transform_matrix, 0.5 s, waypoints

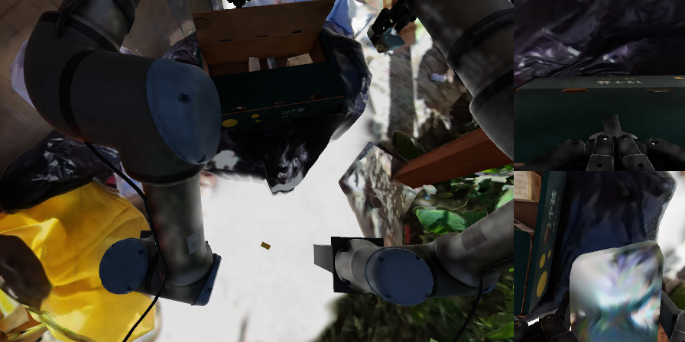R 656 -351 640, 0 9 -100, 46 -88 -8, 72. L 705 80 683, -1 9 -100, 23 -97 -9, 0. Camera 72 -2 1202, 27 3 -96, 3 -100 -2
right matrix: 0.887 0.461 -0.001 0.656 0.459 -0.883 0.094 -0.351 0.042 -0.084 -0.996 0.640; gripper: 0.072
left matrix: 0.972 0.235 -0.007 0.705 0.234 -0.968 0.089 0.080 0.014 -0.089 -0.996 0.683; gripper: 0.000

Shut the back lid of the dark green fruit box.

right matrix: 0.887 0.462 0.000 0.656 0.460 -0.883 0.094 -0.351 0.043 -0.083 -0.996 0.640; gripper: 0.032
left matrix: 0.972 0.234 -0.003 0.674 0.233 -0.968 0.090 0.073 0.018 -0.088 -0.996 0.674
